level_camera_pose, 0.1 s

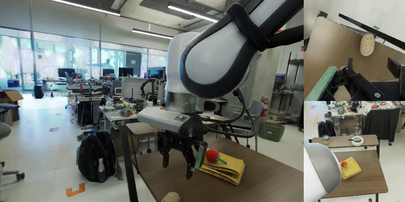R 81 253 363, 2 100 -2, -78 2 62, 68. Camera 371, 1 17 98, 100 -5 0
R520563341502600498422502562068

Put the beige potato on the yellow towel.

R518566340500600500425501566068
